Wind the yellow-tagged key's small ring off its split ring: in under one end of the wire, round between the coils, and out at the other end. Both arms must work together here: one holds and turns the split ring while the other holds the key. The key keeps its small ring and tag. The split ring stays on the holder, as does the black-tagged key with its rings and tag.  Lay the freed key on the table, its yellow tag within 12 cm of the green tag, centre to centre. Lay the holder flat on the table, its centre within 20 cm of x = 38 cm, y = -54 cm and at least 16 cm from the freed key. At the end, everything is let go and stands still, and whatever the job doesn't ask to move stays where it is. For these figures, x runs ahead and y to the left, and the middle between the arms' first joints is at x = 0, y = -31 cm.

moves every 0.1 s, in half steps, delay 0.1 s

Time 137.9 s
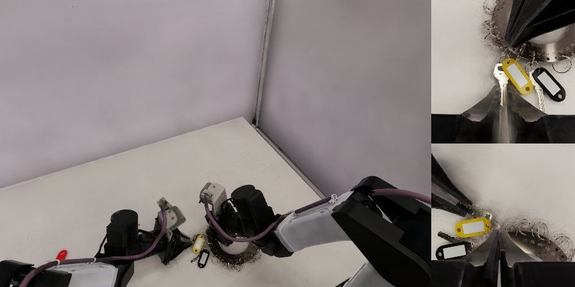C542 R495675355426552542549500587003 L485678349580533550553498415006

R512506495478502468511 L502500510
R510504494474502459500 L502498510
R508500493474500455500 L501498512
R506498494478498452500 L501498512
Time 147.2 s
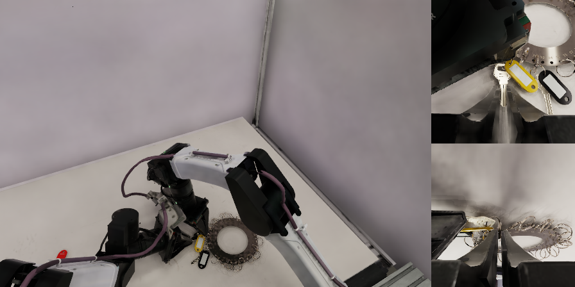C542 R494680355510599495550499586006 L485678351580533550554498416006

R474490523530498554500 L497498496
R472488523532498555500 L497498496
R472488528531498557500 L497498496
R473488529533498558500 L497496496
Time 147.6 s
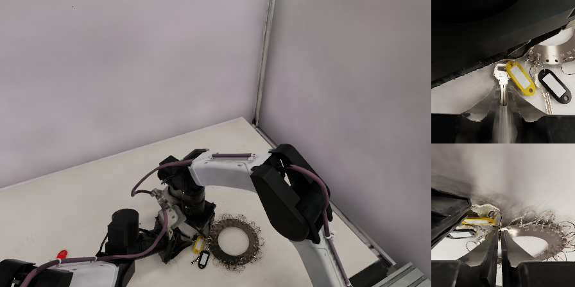C542 R494679353491599506550499586006 L485679350580533550554498416006

R474486532533496558500 L497494496
R473482533534496559500 L498492499
R473480533535496557500 L497490501
R475478534537496558500 L497488501
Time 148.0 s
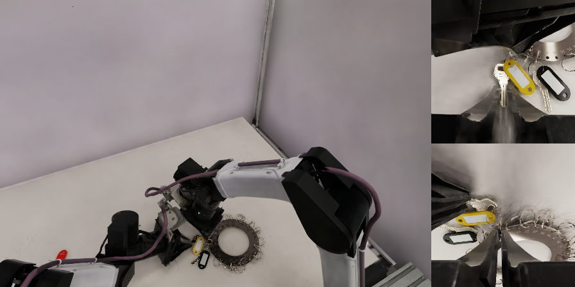C542 R495679353471594517551501586006 L485679349580534550554497416006

R475476534537496558500 L497488501
R475474534537496558500 L497488501
R475472534539496559500 L496488503
R475470534540496557500 L496490503
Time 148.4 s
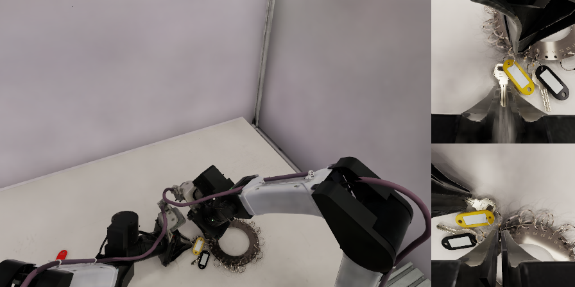C542 R495679353452583527551501586006 L485679349580533550553497416006

R476466533542496558500 L496492503
R480468530540496557500 L497496501
R484470526538496556500
R489474521530498545500
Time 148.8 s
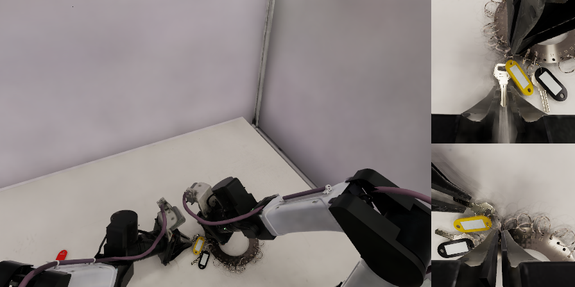C542 R495678354435567537550501587006 L485678349580533550553498415006

R491480518523498533500 L498502499
R495484513516500522500
R502490510511500517500
R502492508509500516500
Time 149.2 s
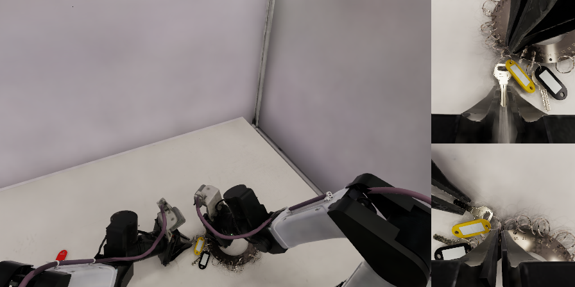C542 R495678354430559540549500587006 L485678349580533550553497415006

R502492508509500514500
R502492510508502511500
R502492510506502510500
R502492510506502510500
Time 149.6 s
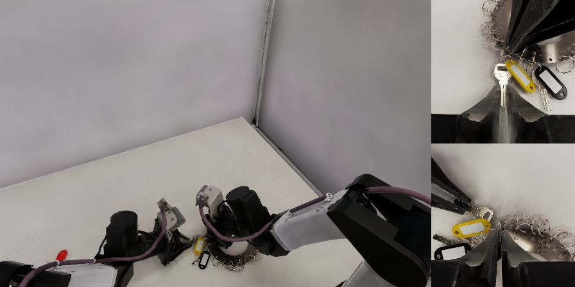C542 R495678354428557540550501587006 L485678349580533550553498415006

R502494510506500510500
R500492509507500508500
R500492509508500506500
R497494510507502504500
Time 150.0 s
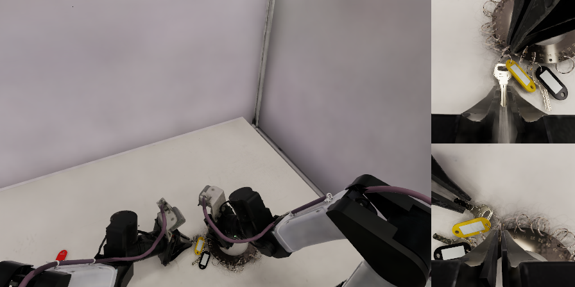C542 R495678354427555541549501587006 L485678349580533550553498415006

R497494510505502503500
R497494510
R499494506
R499496506
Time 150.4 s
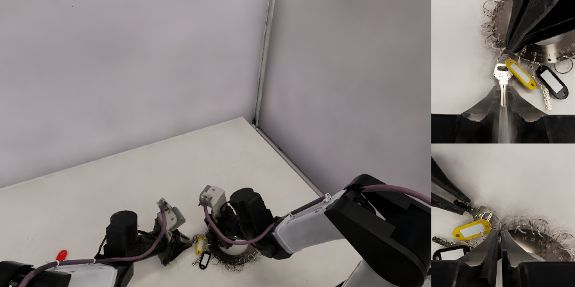C542 R495678354426553541549501587006 L485678349580533550553498415006

R500496504
R498496504
R498496504
R499496502
R498496504
R499496502
R499496502
R499496502
R499496502
R499496502
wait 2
R499496502
R499498502 L502500501
L503500504
L503500506
L502500508
R499498502500500500514 L502500508
R499498502500500500506 L502500508
L502500510
R496498498 L502498510
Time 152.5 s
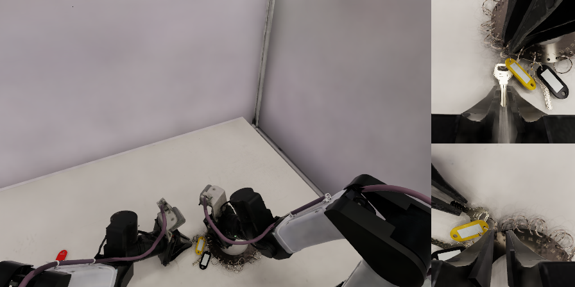C542 R495678355427553543551500586012 L485678349580533550553498415006

R495498497 L501498512
R495498497 L502498510
R496498498 L501500507
R505508491491498491500 L501506503
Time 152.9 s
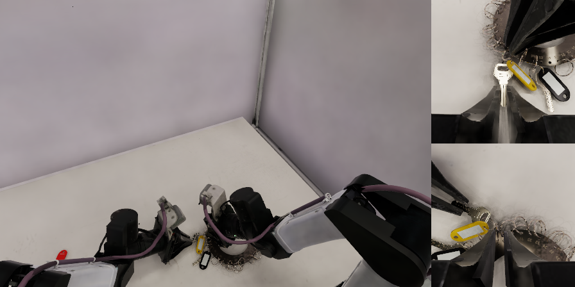C542 R495677355427553543551500586012 L485677350580532550553498415006

R512518486485498481500 L499508502
R513518484477498467500 L500508500
R517518482472498458500 L498508499
R518518478472498451504 L498510499
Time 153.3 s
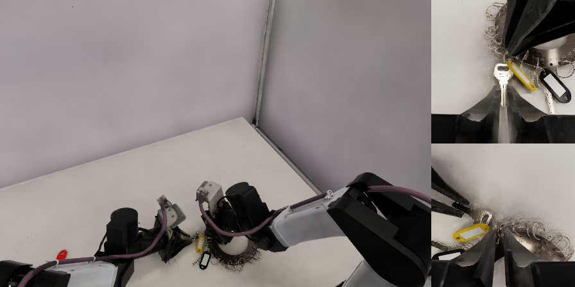C542 R494676357431560540551501586012 L485677350580532550554499416006

R525524475469498447500 L499510497
R528536465466498444500 L499510497
R530544464464498440500 L501508498
R534550461463498437500 L499506497
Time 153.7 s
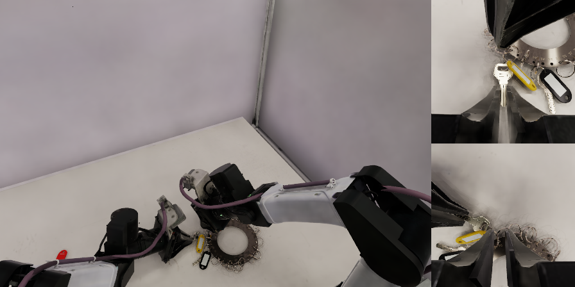C542 R492672359442574535552500585015 L485677350580533550554498416006

R537548461461496436500
R539544462463496437500
R539540462462496439500
R540538458462496439500
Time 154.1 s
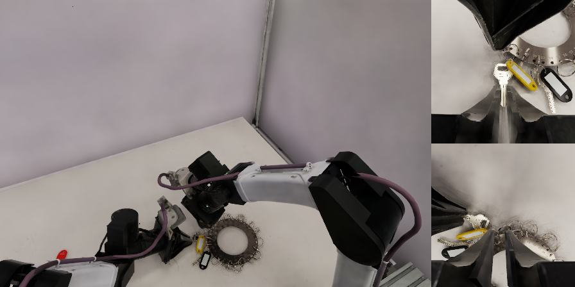C542 R491673359459588524552500585015 L485678350580533550554498416006

R541536456462496439500
R541534456463496437500
R544532455463496437500
R544530455463496437500
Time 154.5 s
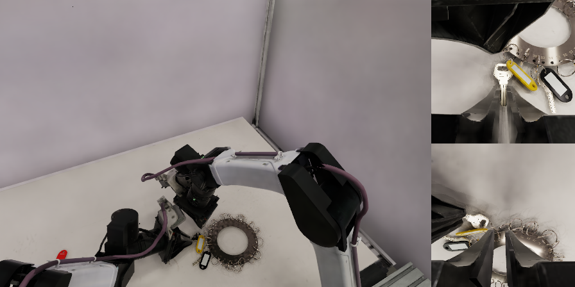C542 R490675360478597513552500586015 L485678350580533550554498416006

R547526455461496436500
R547524455461496436500
R546522456463498437500
R544520455467498446500
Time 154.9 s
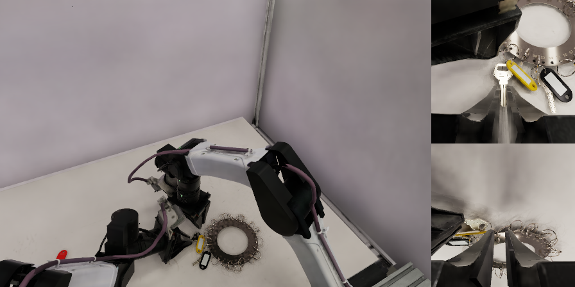C542 R489678361497600502551500586015 L485678350580533550554498416006

R541518456473498456500
R538514459479498464500
R533508463482500470500
R531508467484500475500
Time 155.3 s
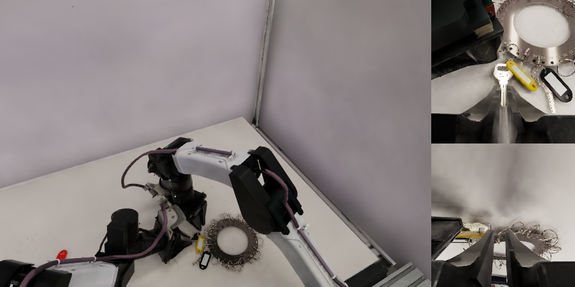C542 R489679360507600496550500587015 L485678350580533550554498416006

R532510465485500476500
R535510464487500477500
R531512467488500480500
R529512468488500480500
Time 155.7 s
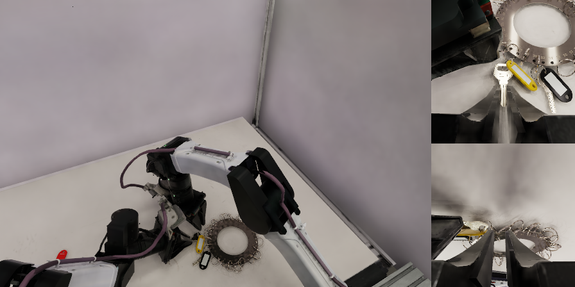C542 R490679360509599495550500586015 L485678350580533550554498416006

R528512469489500483500
R523510474490500485500
R517504484494500490500
R514500491497500494500
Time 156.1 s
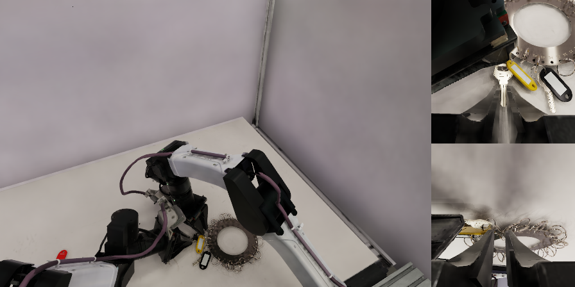C542 R492680356515598491550500586015 L485678350580533550554498416006

R509502496
R504502497
R503504499
hold
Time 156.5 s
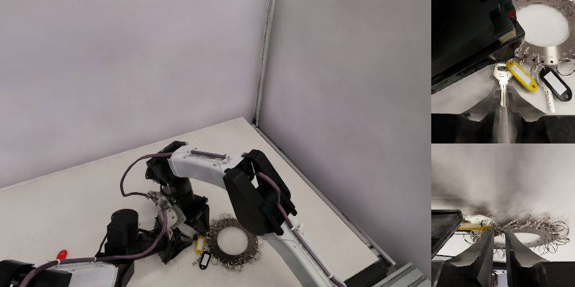C542 R493680356517598490550500586015 L485678350580533550554498416006

hold
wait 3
R496500498489500508500
R494500494479500514500
R495500493471500521500
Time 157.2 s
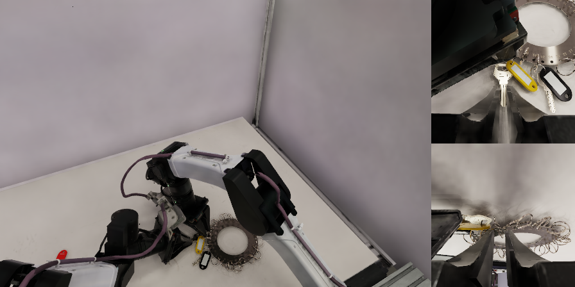C542 R493680355517598489550501587015 L485678350580533550554498416006

R494496494464500526500
R494492506464500529500
R494494511467498528500
R492494507477498522500
